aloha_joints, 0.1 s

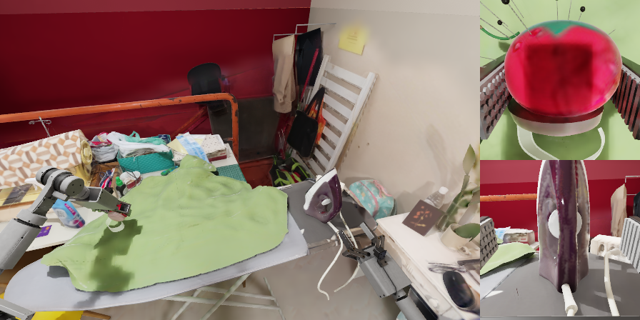R joints -100 76 71 -66 26 -61 8, 541 -366 103, 90 35 27, 36 -93 -1, 81. L joints 53 86 -89 -86 -17 91 -17, 626 435 100, 46 -5 -89, -10 -99 0, 58. Torso joints 206. Base. Camera 55 -2 724, 82 0 -58, -1 -100 -1
[0.925, 1.500, -1.547, -1.509, -0.293, 1.585, -0.303, 0.72, -1.746, 1.323, 1.233, -1.146, 0.455, -1.057, 0.142, 1.00, 0.206, 0.000, 0.000, 0.000]

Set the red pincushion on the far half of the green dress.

[0.862, 1.505, -1.537, -1.396, -0.291, 1.529, -0.295, 0.67, -1.679, 1.343, 1.236, -1.044, 0.425, -1.099, 0.184, 1.00, 0.206, 0.000, 0.000, 0.000]
